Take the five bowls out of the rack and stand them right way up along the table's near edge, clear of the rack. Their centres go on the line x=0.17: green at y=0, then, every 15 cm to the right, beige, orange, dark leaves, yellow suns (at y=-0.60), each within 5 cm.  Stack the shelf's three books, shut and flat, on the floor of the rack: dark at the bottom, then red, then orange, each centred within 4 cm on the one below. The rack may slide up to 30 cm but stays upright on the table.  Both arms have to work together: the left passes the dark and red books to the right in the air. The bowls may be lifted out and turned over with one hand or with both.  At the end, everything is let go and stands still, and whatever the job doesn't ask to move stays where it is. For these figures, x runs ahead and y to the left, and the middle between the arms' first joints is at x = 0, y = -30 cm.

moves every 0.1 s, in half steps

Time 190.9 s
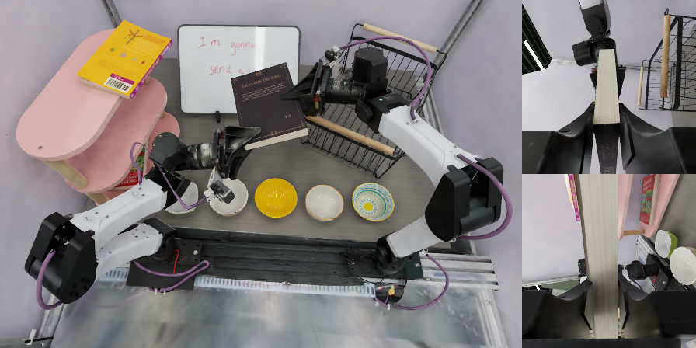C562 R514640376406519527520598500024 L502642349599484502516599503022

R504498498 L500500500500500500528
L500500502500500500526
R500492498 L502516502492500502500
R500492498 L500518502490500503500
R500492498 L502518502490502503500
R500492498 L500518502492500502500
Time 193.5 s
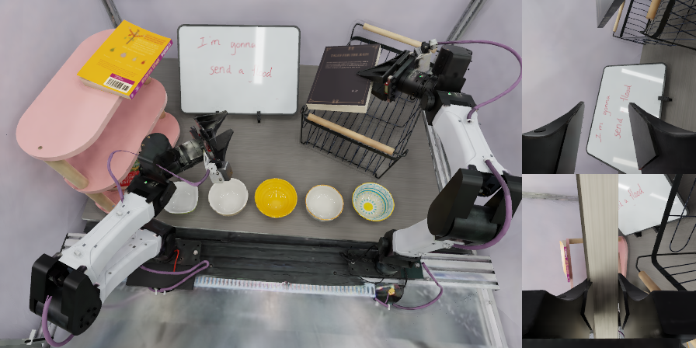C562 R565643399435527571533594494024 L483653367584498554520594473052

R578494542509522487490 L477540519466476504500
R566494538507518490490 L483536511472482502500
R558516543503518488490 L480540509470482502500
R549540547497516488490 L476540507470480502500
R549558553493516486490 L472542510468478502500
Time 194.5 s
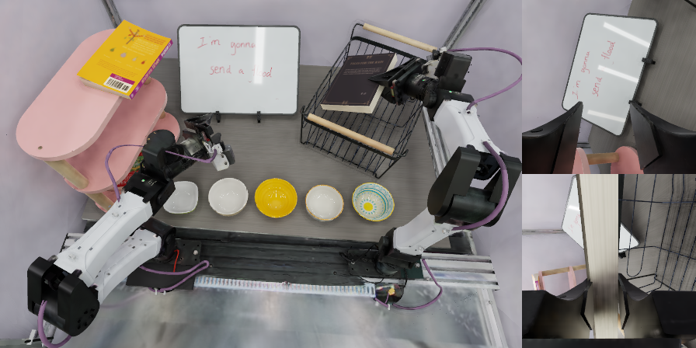C562 R580660410454541579545587481024 L473663373565516574528586457054

R500564532489502491490 L476536495474482501500
R494564530489500491490 L472538496474480501500
R492576533487500491490 L466542496472476502500
R494566530490498493490 L474534493476482501500
R497572526494498494490 L471536492476482501500
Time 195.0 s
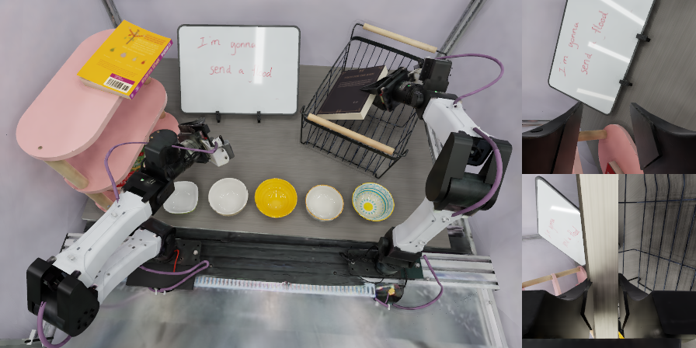C562 R579672413458550575549583472024 L467668374554526580532582452054

R499572522498498496490 L469538490476480501500
R497582520 L463546490472476502500
R495570516500498500490 L471538490476480501500
R493546514 L459546488472474502500
R495514516506498500490 L447556487468468502500
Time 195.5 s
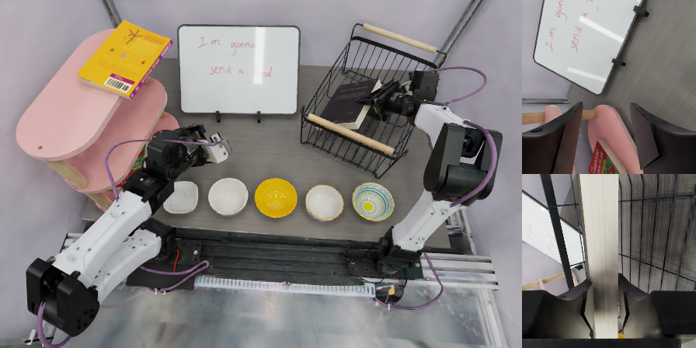C562 R580686413460556573551580467024 L461674373542535583537577448054

R495494516510496501490 L437570483462460502505
R495494514508496502490 L431578482460456504505
R495498510506496502490 L429580480458452504500
R492500508504496502490 L429576478458452504500
R492500508504496502490 L431570478460450502500
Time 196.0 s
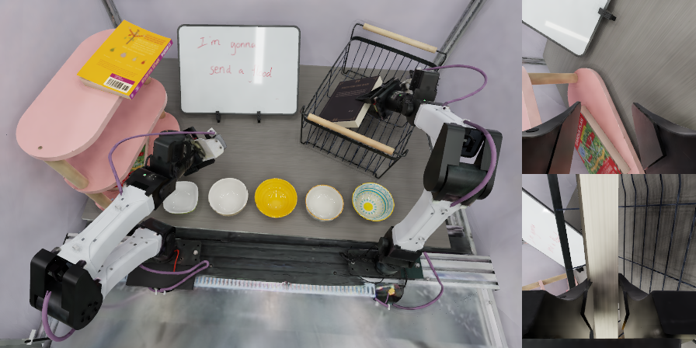C562 R580685415460553575551580470024 L449687372517555582550567445058

R494502506 L433562480462448502500
R494502502 L439558479464448502500
R496498500 L443554479464448502500
R496494500 L447550479464446502500
R496494500 L451544477466446502500
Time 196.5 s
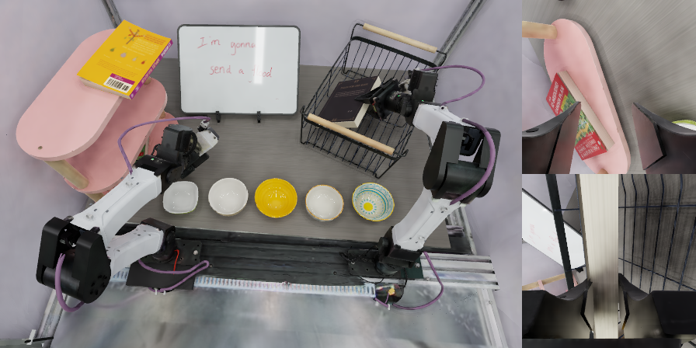C562 R579686416460553574551581470024 L439697371492570570564558449058

R498494500 L455540476466444502500
R498496500 L459536474468444502500
R500496500 L463532474468442504505
L464528472468442504505
L468524470466442504505
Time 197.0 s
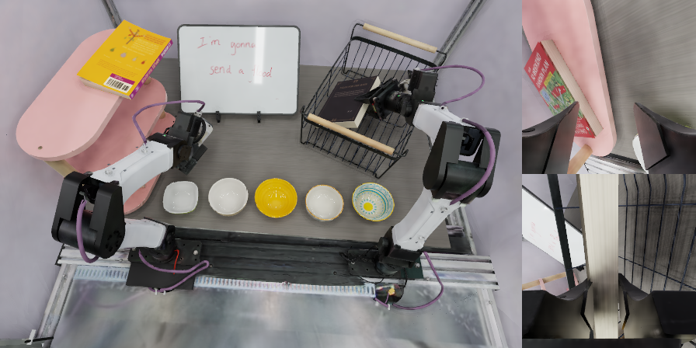C562 R579686415459553574551581471024 L433702371471580552577552462063

L468522466466440506500
L468522462466440506500
L470522458464440506500
L457524452464442506500
L447524451464442508500
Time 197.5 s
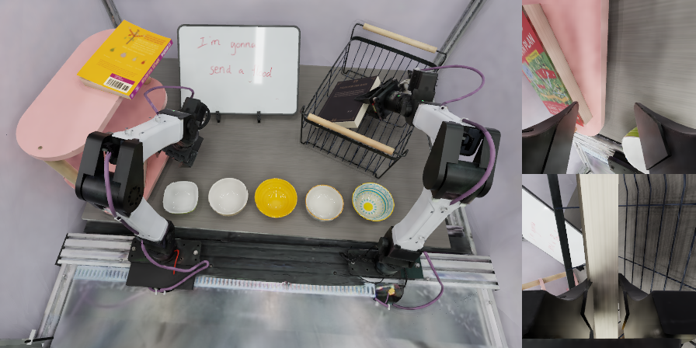C562 R579686415459553574551581471024 L429706372457586527585549482064

L441520449470458508500
L443514453476472507500
L454508456482488505500
L462506462484494503500
L468508464484498503500
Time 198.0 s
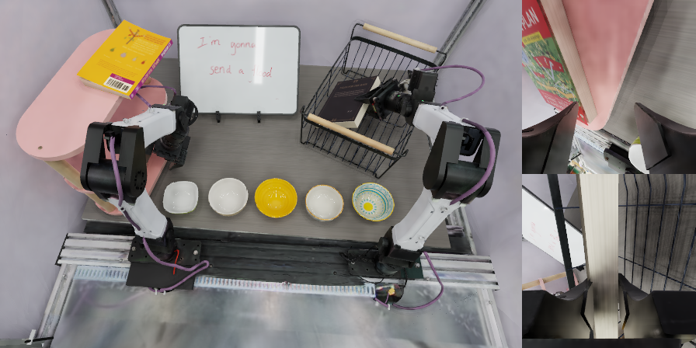C562 R579686415459553574551581471024 L421708370452586515587549493064

L472510463484500503500
L474512463486502503500
L476512463486502503500
L474512465486502503500
L480508469488502501500
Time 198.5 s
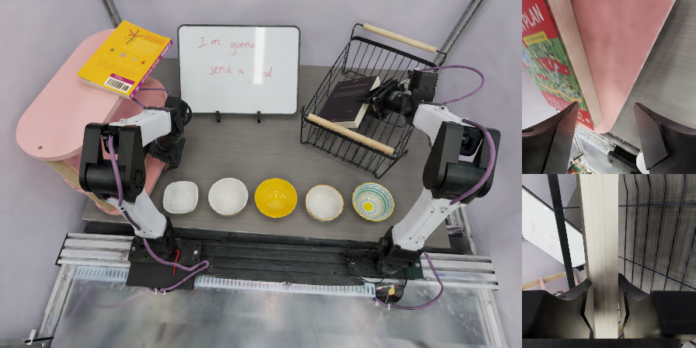C562 R579686415459553574551581471024 L417710369451586514586550494064

L486506471488502501500
L492504468488502501500
L496504466488502501500
L496504466486502501500
L496504466486502501500
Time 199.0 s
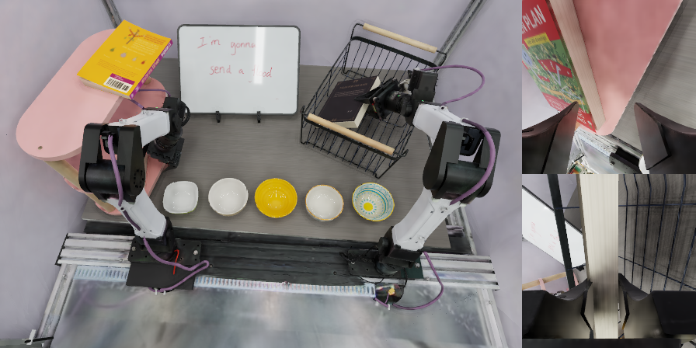C562 R579686415459553574551581471024 L416710369451586514586550493064

L496502470488502501500
L497500474490500501500
L497498480494500500500
L497496488
L500496496
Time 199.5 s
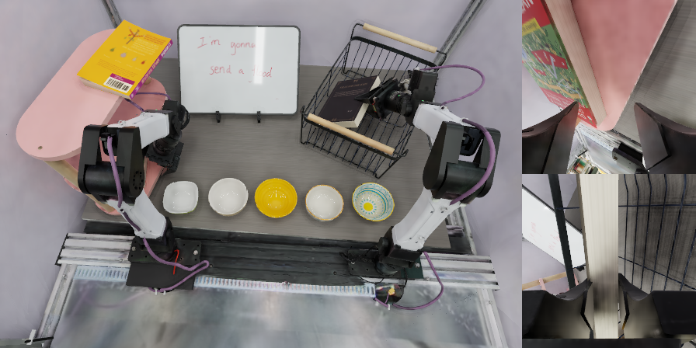C562 R579685416459553574551581471024 L416710365451586511586550490064

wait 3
L500502504
L502502504
L500502504
hold
L496520500504494500500
L490538499508486500500
L510552499507486488500
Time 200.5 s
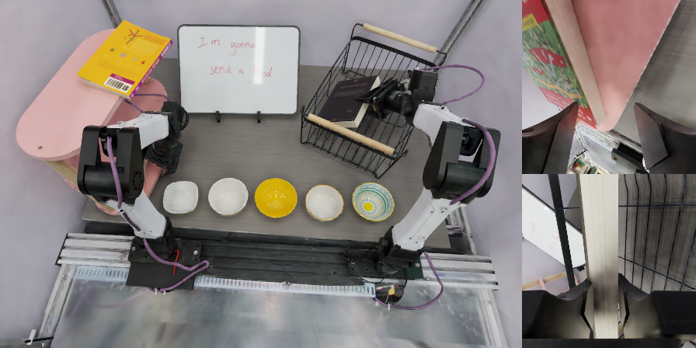C562 R579685416459553574551581471024 L415712364451586510586550492064

L532558504507488476500
L565550518508494469500
L592550525510494465500
L604550528508494466500
L618548532508494466500
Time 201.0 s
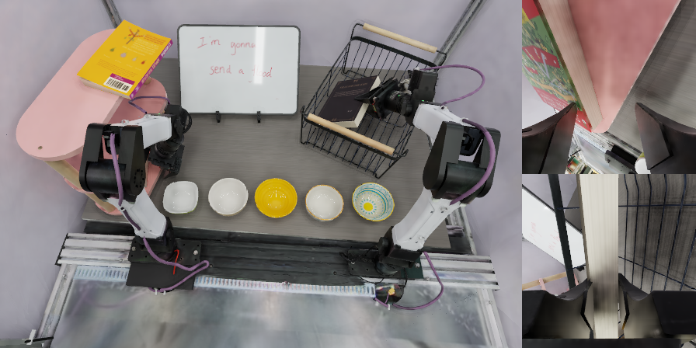C562 R579685416459553574551581471024 L417713364449585510585552495066

L626546533510494461500
L628546533510492459500
L624542531510492461500
L618540530508490466500
L591520521507492474500
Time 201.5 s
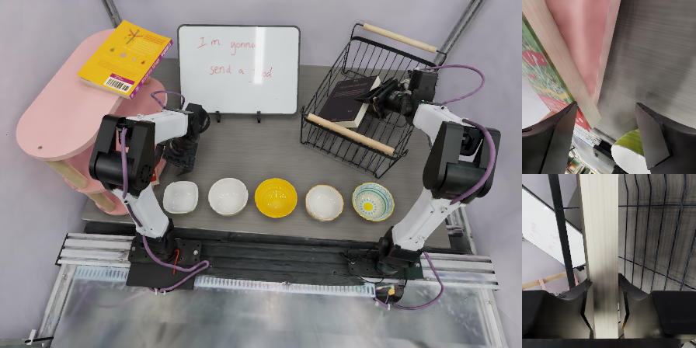C562 R579685416459553574551581471024 L426713367448585511585552495066

L565500512503492484500
L520466503500494502500
L492444498497496516500
L490454495497498516500
L492466494499498512500
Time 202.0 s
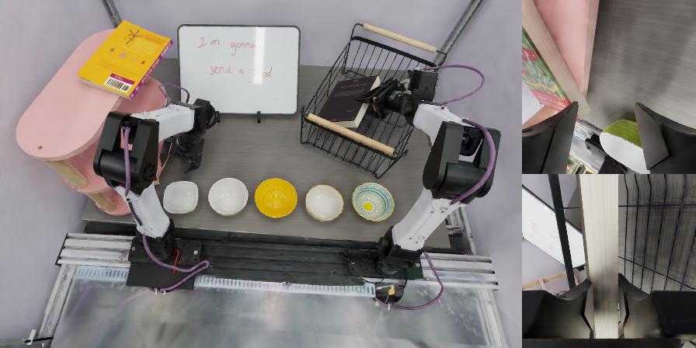C562 R579685416459553574551581471024 L432711368451587510587549496065

L496478496500498508500
L500482502
L502484506504500504500
L503484510506500502500
L505486510506500502500
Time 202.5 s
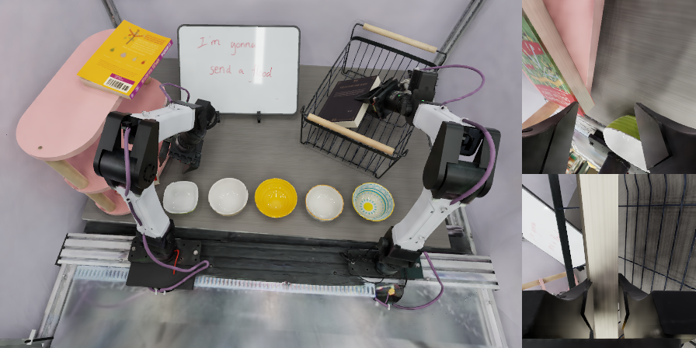C562 R579685416459553574551581471024 L432709367449586509586551496065

L502490508
L502494504
hold
hold
hold
L486502507498514498500
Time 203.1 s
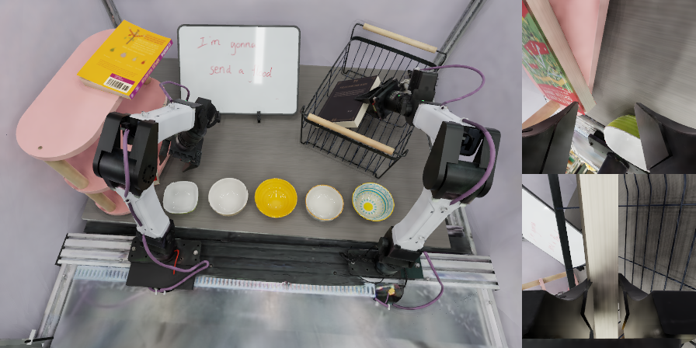C562 R579685415459553574551581471024 L432708368449585510586552497065

L475504515494528498500
L461506522492542496504
L453512523488550497500
L449520521486554495500
L455522525486558493500
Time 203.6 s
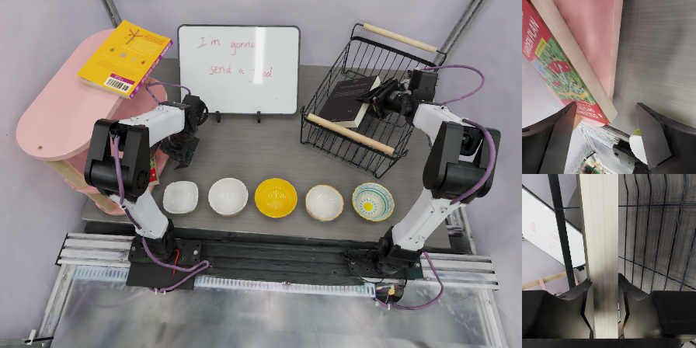C562 R579685415459553574551581471024 L425707371452586517583551477068

L456528528487552491500
L454532531489546491500
L469546524491532490500
L487560515493524490500
L522570505493520478500
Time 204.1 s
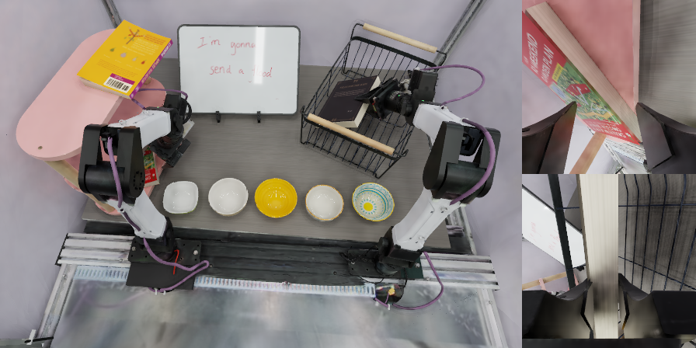C562 R579685415459553574551581471024 L417709374457587522578548461068

L546578497490518466500
L572572506492516464500
L591564515494514464500
L577552514496512472500
L585550519496508472500
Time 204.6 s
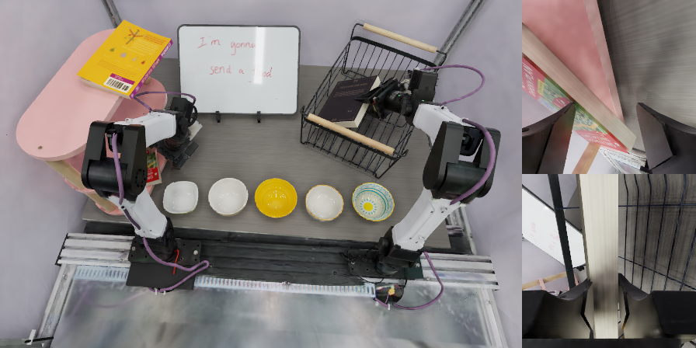C562 R579685415459553574551581471024 L423713375463590523578544456070

L589548519496506470500
L597548523496504470500
L603548522496504470500
L599546519496502472500
L595546517495500474500
